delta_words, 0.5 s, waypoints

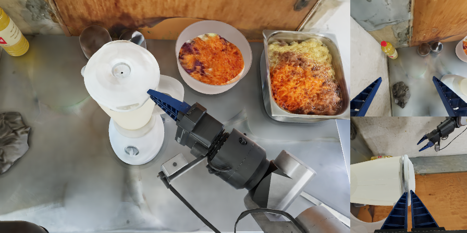R -18 457 212, -80 0 61, 1 -100 1, 5. L -433 366 378, 8 82 57, 99 0 -13, 101. Camera 873, 5 94 35, 100 -5 0

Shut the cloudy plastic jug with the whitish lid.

R down 9 tipnear 1 close 5
